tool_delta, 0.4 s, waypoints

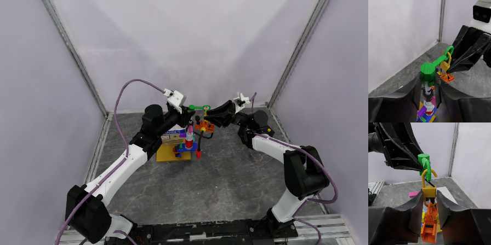R 97 546 516, -94 -29 16, 17 0 99, 24. L 20 511 513, 71 -4 70, 70 2 -71, 24. Camera 893, -1 76 66, 100 2 0

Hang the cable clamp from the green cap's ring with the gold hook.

R488499497500500501476 L500500500500500500476
